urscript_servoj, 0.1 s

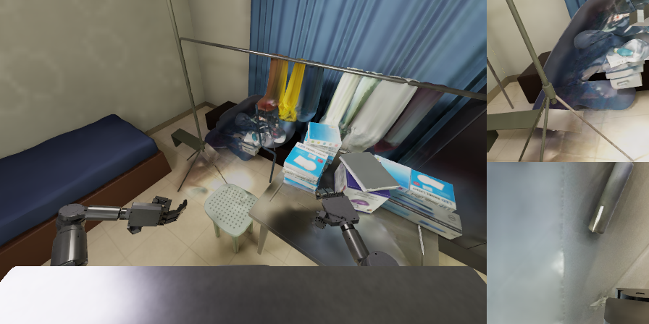R joints -114 64 -139 115 86 55 84, 405 -364 52, 13 -3 -99, -87 48 -13, 109, tips -59 -35 150, -96 -160 147, -71 -179 144, -6 -90 63. L joints -90 -74 -125 74 -69 -109 5, 447 382 59, 82 31 -47, 32 -95 -7, 129, tips -61 47 147, -95 192 126, -74 219 119, -11 105 32. Torso joints 13. Base. Camera 57 0 746, 69 0 -72, 0 -100 0
servoj([-1.9896, 1.1112, -2.4312, 2.0047, 1.4975, 0.9549, 1.4596]) # right
rq_move(31) # right
set_thumb([-0.059, -0.035, 0.150]) # right
set_index([-0.096, -0.160, 0.147]) # right
set_middle([-0.071, -0.179, 0.144]) # right
set_ring([-0.006, -0.090, 0.063]) # right
servoj([-1.5712, -1.2947, -2.1899, 1.2987, -1.2128, -1.9042, 0.0820]) # left
rq_move(0) # left
set_thumb([-0.061, 0.047, 0.147]) # left
set_index([-0.095, 0.192, 0.126]) # left
set_middle([-0.074, 0.219, 0.119]) # left
set_ring([-0.011, 0.105, 0.032]) # left
set_torso([0.013])
set_base([0.000, 0.000, 0.0000])

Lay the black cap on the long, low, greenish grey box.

servoj([-1.9408, 0.9547, -2.3867, 1.9507, 1.4956, 0.7988, 1.6346]) # right
rq_move(44) # right
set_thumb([-0.059, -0.040, 0.149]) # right
set_index([-0.092, -0.154, 0.147]) # right
set_middle([-0.067, -0.173, 0.144]) # right
set_thumb([-0.062, 0.047, 0.147]) # left
set_base([0.000, 0.000, 0.0006])
